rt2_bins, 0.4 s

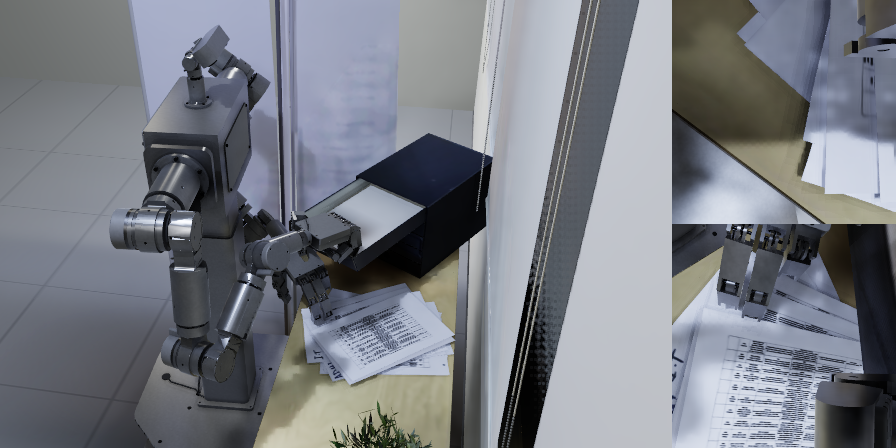R 311 -69 255, -13 20 -97, -95 -30 6, 82, tips -59 -48 147, -84 -142 146, -61 -163 144, -6 -90 64. L 243 -16 34, -11 -4 -99, 88 -47 -8, 94, tips -60 63 142, -80 167 130, -59 194 128, -11 105 32. Camera 491 -1561 1374, -8 82 -56, 99 10 0

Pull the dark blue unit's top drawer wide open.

0 126 125 132 126 129 128 71 128 130 129 127 127 128 127 127 128 128 128 128 128 128 128 128 128 128 66 128 128 128 128 128 128 128 128 128 128 128 128
